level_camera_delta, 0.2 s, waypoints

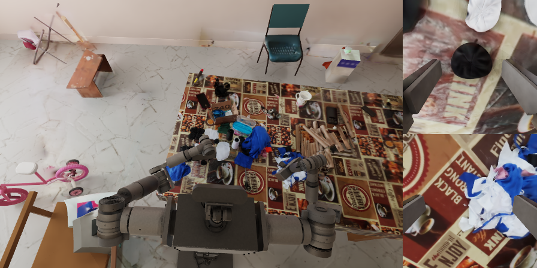R 491 1201 467, 2 96 28, 80 -18 57, 80. L 21 1306 575, 0 100 0, 99 0 13, 55. Camera 1331, 0 86 52, 100 0 0

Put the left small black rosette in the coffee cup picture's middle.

R500500500500500500500 L500501499500500500499
